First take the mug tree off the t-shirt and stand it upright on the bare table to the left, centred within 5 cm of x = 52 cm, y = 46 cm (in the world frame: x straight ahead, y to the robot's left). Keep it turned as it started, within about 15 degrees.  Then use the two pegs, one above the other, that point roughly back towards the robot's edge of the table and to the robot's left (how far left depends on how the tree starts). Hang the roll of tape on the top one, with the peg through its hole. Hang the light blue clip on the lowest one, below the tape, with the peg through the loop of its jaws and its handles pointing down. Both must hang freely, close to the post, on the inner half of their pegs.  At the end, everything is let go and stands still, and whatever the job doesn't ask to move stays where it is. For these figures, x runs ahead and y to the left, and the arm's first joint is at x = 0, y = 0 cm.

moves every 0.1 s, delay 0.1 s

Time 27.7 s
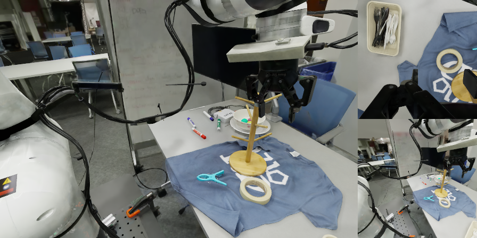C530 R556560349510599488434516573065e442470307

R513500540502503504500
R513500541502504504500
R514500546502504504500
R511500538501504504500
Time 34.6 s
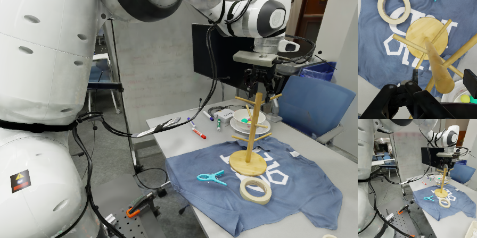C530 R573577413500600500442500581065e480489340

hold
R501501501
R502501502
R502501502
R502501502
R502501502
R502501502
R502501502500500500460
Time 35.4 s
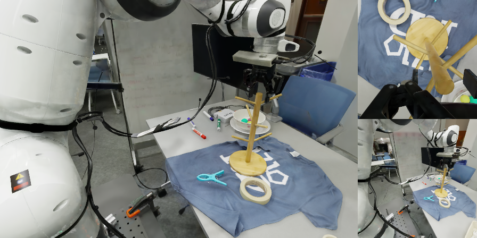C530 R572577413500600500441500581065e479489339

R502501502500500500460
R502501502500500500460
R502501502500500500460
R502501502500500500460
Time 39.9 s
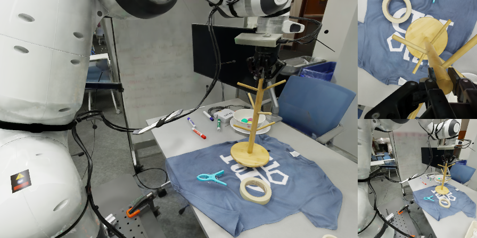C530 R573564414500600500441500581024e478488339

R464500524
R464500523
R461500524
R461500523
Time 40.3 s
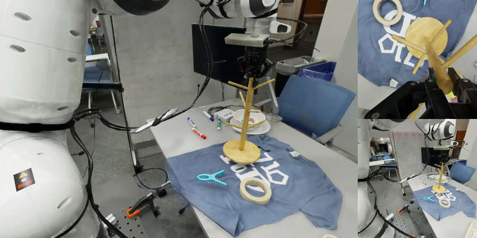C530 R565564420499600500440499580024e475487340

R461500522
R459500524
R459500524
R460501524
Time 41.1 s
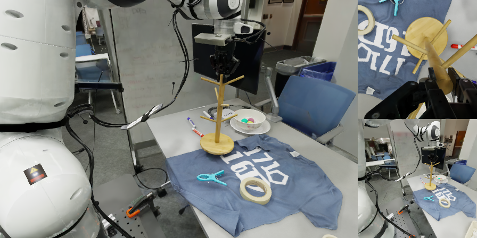C530 R542565436498600501440498580024e468484341

R462500523498502498490
R464500523498502498490
R464500523498502498490
R464501523498501497490
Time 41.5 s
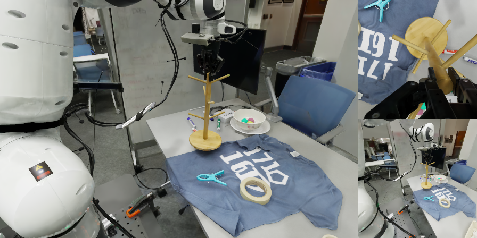C530 R528565445497600502440497580024e465484343

R465501523498501497490
R465501524498501497490
R465502526498502497490
R466502526498502497490
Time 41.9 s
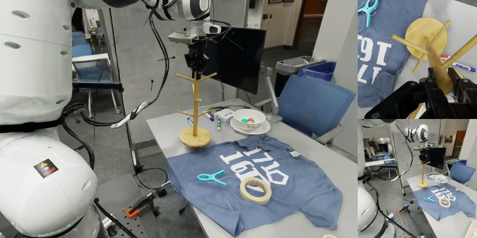C530 R518565451497600502440497580024e462484345

R467502528498502497490
R467503530498502497490
R469503531498502497490
R472510531498502497490
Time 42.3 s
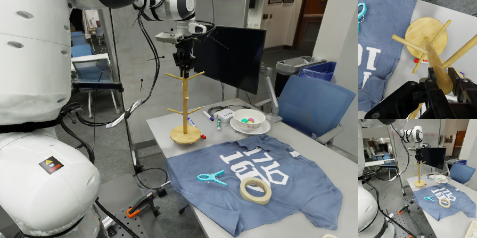C530 R504565459498600501440498580024e459484347

R476514529498502498490
R484516525498502498490
R493520520499502498490
R501521516499502497490
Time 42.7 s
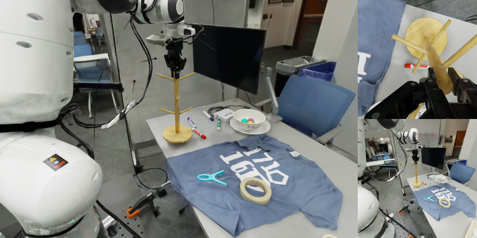C530 R494568465497600501440498580024e458486351

R504521512499501497490
R504519510499501497490
R503516508499501498490
R502514507499501498490
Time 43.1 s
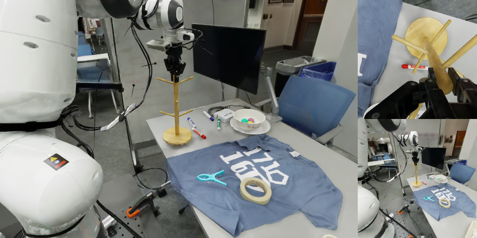C530 R494573467498600501440498580024e458487353

R502513505499501497490
R502514505499501497490
R502514504499501497490
R502513504498501497490
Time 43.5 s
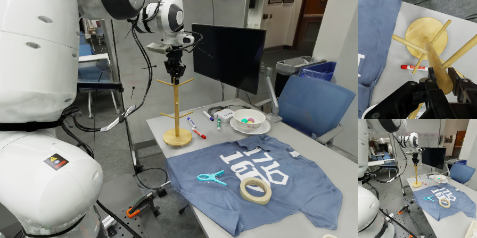C530 R494575467498600501440498580024e459488354

R502510504498502498490
R503507505499502498490
R503506505499502498490
R503505505499501497490
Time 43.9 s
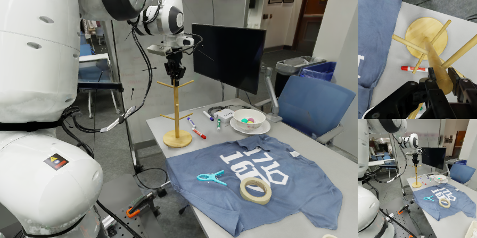C530 R494577467498600501440498580024e459488354

R503505505499501497490
R502504505
R501503505
R501501504
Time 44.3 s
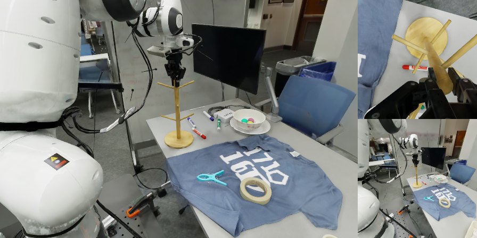C530 R494578467499600500441500581024e459488354

R502500504
R502500503
R501500503
hold
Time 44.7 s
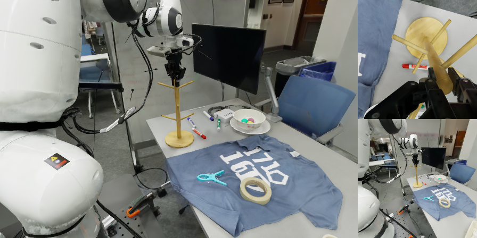C530 R495578468500600500441500581024e459489355

hold
hold
R499500498
R499500498
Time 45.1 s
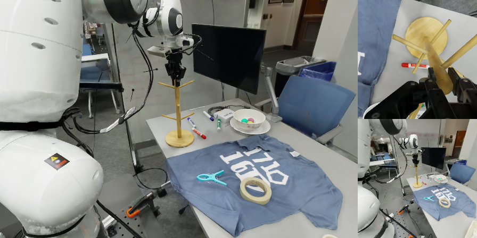C530 R495578469500600501441500581024e459489355

R499500497
R499500497
R499500497
R499500497
R499500497499500501531
R499500497499500501531
R499500498499500501530
R499500499500500501522
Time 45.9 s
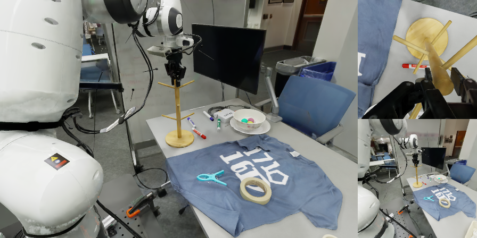C530 R495578468500600500441500581037e459489355

R500501500500500500513
hold
hold
hold
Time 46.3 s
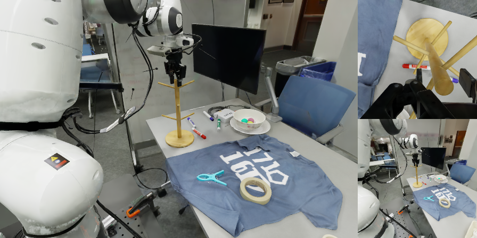C530 R495578468500600499441500581055e459489355

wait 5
R500493500
R500485500
R500467500
R500451499
R512446487499505497500
R523447474498509495500
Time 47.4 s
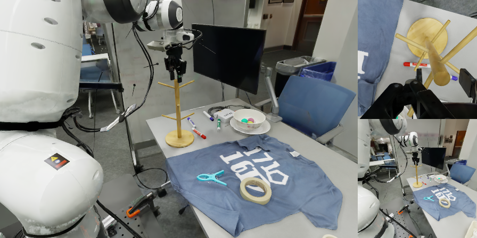C530 R495573469500600499441501581055e459489355

R532465464497512493500
R538483460496512491500
R538498458496512491500
R526504466497509493500
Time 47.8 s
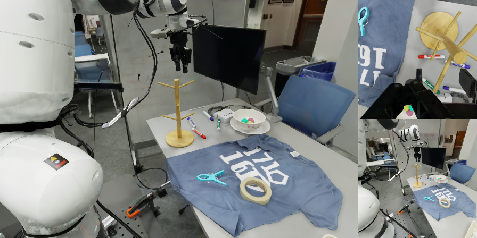C530 R504561461506600496451506587055e458486351

R523509467497509493500
R525511467498510491500
R529513464498511490500
R523510471499508492500
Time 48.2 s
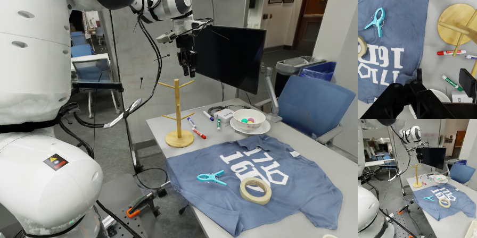C530 R512564452511599490460514591055e458484348

R523512470500508492500
R524514469500509491500
R528517466499510490500
R521513472500508492500
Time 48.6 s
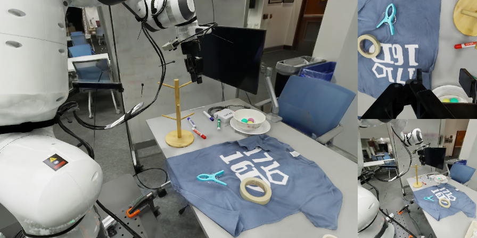C530 R519569444517597486471519594055e458483346

R521515472500508492500
R523517471500508491500
R526520467500509490500
R520515474500507492500
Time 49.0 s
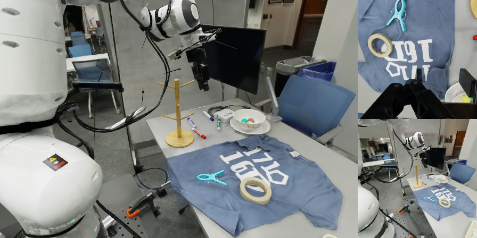C530 R526575437523595481481524595055e458482345

R520517473500507492500
R521518473501508491500
R525522470500509490500
R519517476501506492500
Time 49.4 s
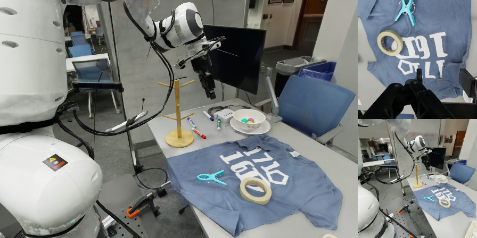C530 R532581429528593476492527596055e459482345

R519519476501506492500
R521522476501507491500
R524526473500508490500
R519522479500506493500
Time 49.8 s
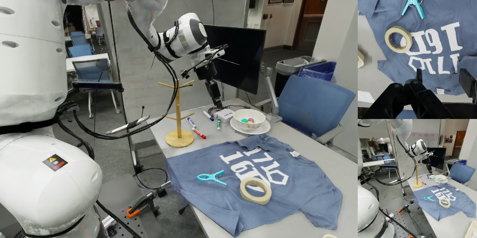C530 R538587422533590472503529596055e460482344

R520525480501506493500
R522527480501506492500
R525531476501507490500
R519525481501505493500
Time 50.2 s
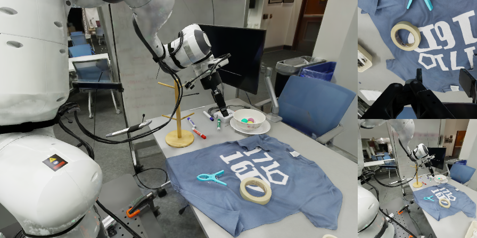C530 R544594415538587468513530595055e461483345

R519527481501505493500
R520528481501505492500
R524531478501506491500
R518526483501505493500
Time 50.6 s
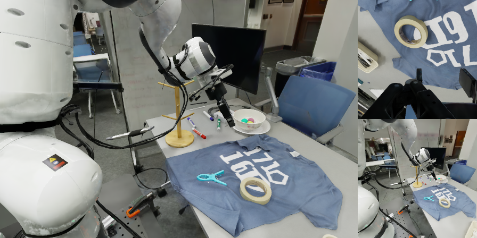C530 R549600409541584465521529593055e463485347

R519528483502505493500
R520529482502505492500
R522533479503505491500
R517527483502503493500
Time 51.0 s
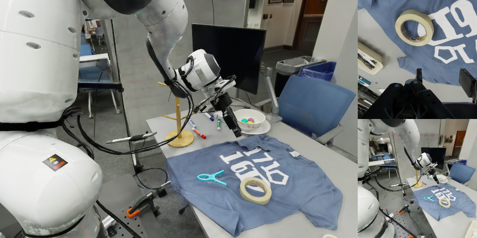C530 R555608403545580461530528591055e466488350

R517529483503503493500
R517530483503504493500
R520534480504505492500
R515528485503503494500
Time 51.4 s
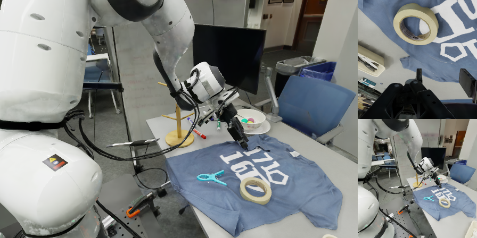C530 R562617395549577459538524589055e469492353

R515530484504502494500
R516532484506502493500
R518534482507503492500
R513529485506502494500
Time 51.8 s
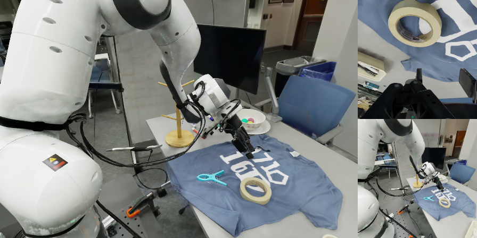C530 R567626390553574459544518588055e472496356

R511528487506501496500
R508524491507500496500
R508522492507500497500
R506519492507499497500
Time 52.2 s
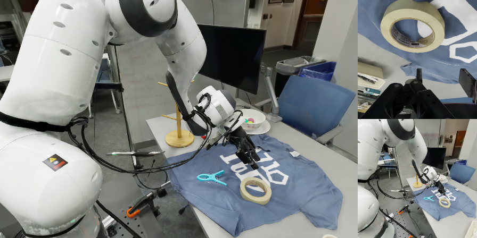C530 R571634385556573460548511587055e475500359

R504517493506499498500
R502514495505499499500
R500512496504499499500
R500511497504499499500
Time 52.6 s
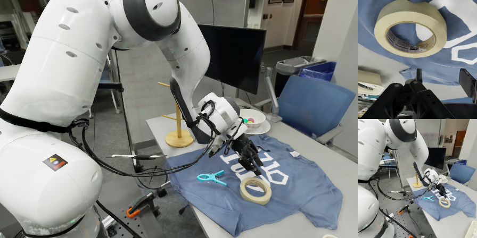C530 R573638383558573463549505587055e476503360

R500511498505498499500
R500511497505498499500
R500510497504498500500
R498508497503498501500
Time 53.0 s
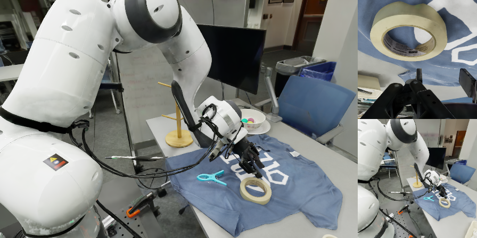C530 R574640382559573465549502587055e477504361

R497505499503498501500
R497503500502498501500
R496502500
R496503500
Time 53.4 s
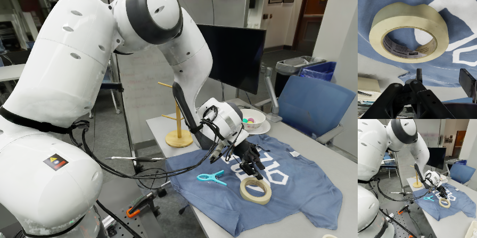C530 R575641381559573466549501587055e477505361

R496502500
R497501499
hold
hold
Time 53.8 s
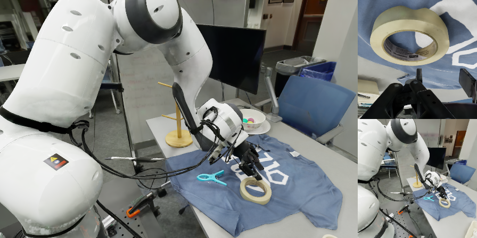C530 R574642381559574468548500588055e477505361

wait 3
R500505501
R500512501
R500519502
R501524502
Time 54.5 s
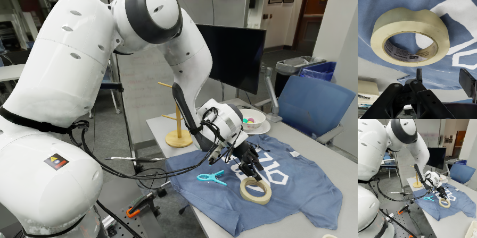C530 R574643381559574468548500588055e477505361

R502526503
R504524505
R506520507
R507515507
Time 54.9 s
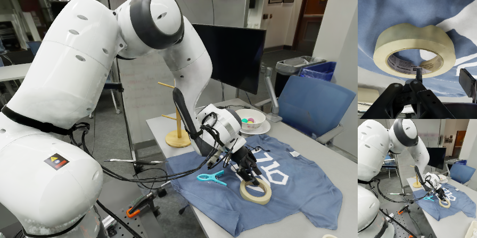C530 R572649380558574467548500587055e478508363

R507513507
R507513507
R506514506
R506515506
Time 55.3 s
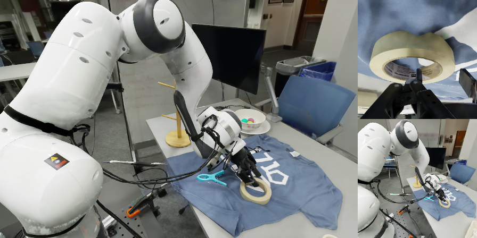C530 R572651381559574467548500588055e478510365

R505513506
R505510506
R505508506
R505506505
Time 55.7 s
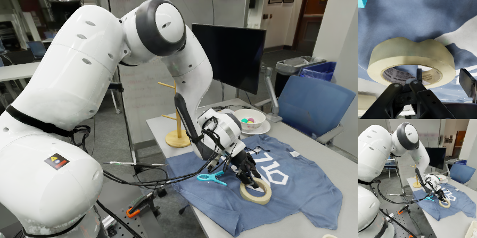C530 R573653381559574467548500588055e479512366

R504505504
R503504503
R501503502
hold
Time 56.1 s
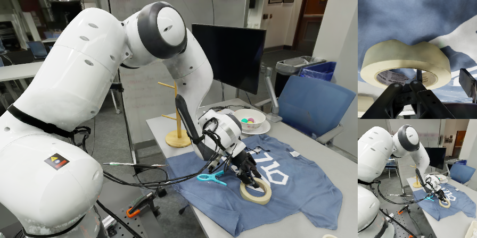C530 R574654382559574468548500588055e479514366

hold
hold
R500499498
R500499498
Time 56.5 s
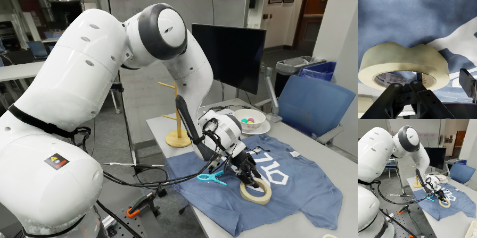C530 R574655383559574468548500588055e480515367

hold
hold
hold
hold
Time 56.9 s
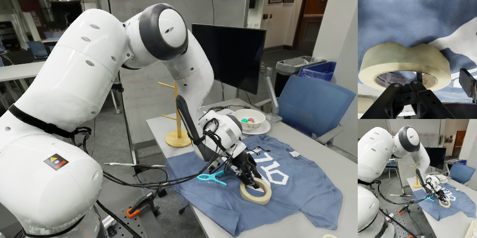C530 R574655382559574468548500588055e480515366

R499498500
R500498500
R500498500
R500498500500500500460
R500498499500500500460
R499498499500500500460
R499498499500500500460
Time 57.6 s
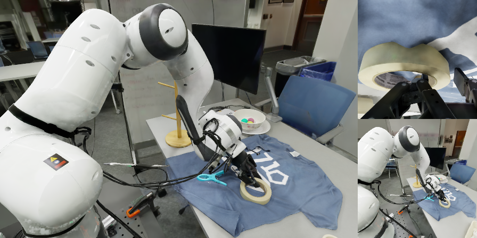C530 R574655383559574468548500588041e480515366

R499498499500500500468
R499499499500500500477
R499499499500500500477
R499499499500500500477
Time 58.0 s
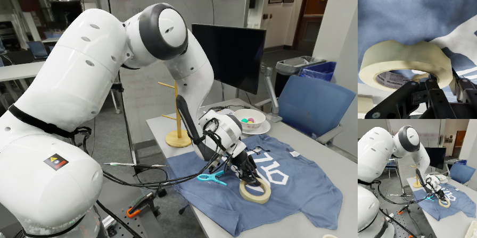C530 R574655383559574468548500588023e480514366

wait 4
R499494499
R500488499
R500478500
R500470499
R500470498
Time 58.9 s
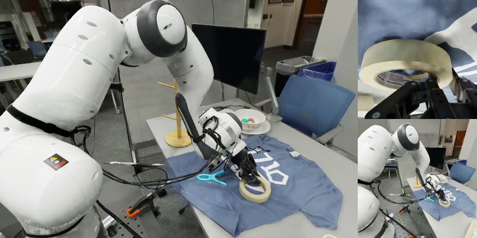C530 R574652383559574469548498588023e479512365

R500472496
R499482495
R499490495
R499496495497500501490
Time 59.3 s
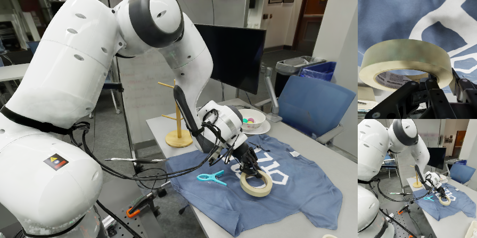C530 R574645384560574470548497588023e478507362

R500499495497500501490
R501499496
R501499497
R501499498
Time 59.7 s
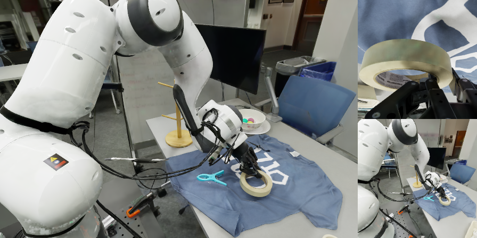C530 R574644383559574469547498588023e477506362

hold
hold
hold
hold
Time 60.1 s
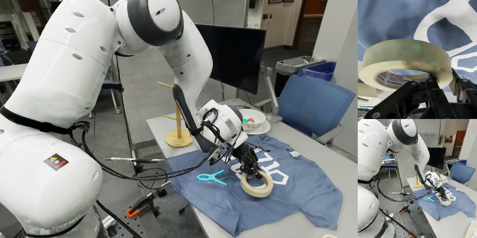C530 R574644382559574468548500588023e477506362

hold
hold
R498498503499500497490
R496495503497499495490
